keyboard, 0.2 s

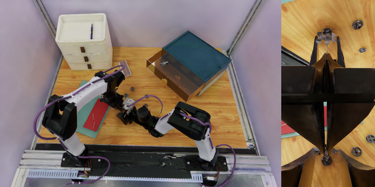R -117 908 414, -83 22 51, 52 0 85, 44. L -121 869 417, 0 100 2, 53 -2 85, 0. Camera 957, -1 86 51, 100 1 0

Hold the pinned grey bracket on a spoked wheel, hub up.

R> x7 L> f1 x1
